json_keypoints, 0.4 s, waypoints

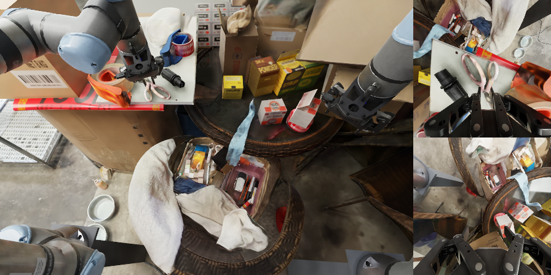R 384 -330 275, 14 -13 -98, 70 71 1, 87. L 519 257 269, 19 6 -98, -41 91 -3, 25. Camera 35 6 739, 51 7 -86, 8 -100 -3
{"right": {"points": [366.7, -314.0, 392.8, 346.1, -367.8, 274.8, 421.4, -292.0, 275.4]}, "left": {"points": [495.4, 249.3, 386.5, 509.3, 277.0, 268.4, 528.0, 236.1, 269.6]}}

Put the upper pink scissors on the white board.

{"right": {"points": [366.8, -313.8, 392.9, 345.8, -367.9, 274.9, 421.7, -291.7, 275.5]}, "left": {"points": [495.0, 249.1, 380.2, 513.9, 265.6, 262.4, 522.2, 247.3, 262.9]}}
